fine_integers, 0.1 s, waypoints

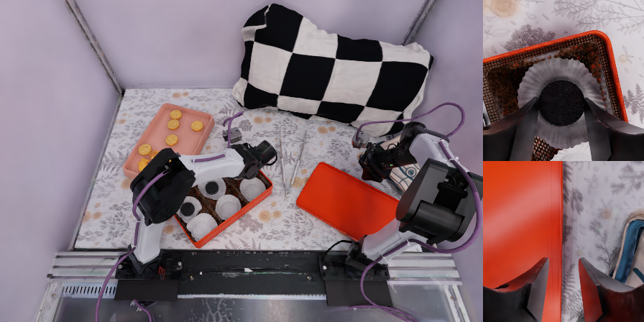R 291 -388 73, 28 42 -86, 84 -54 2, 34. L 334 47 38, 64 28 -71, 40 -92 0, 45. Camera -123 11 857, 51 2 -86, 1 -100 -2
29051,-38810,7308,-24769,-13565,-6797,3408,33401,4651,3813,-27175,-5667,-11143,4451

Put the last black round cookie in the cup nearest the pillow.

29002,-38752,7296,-24833,-13439,-6739,3363,33434,4657,3835,-27175,-5694,-11176,3797
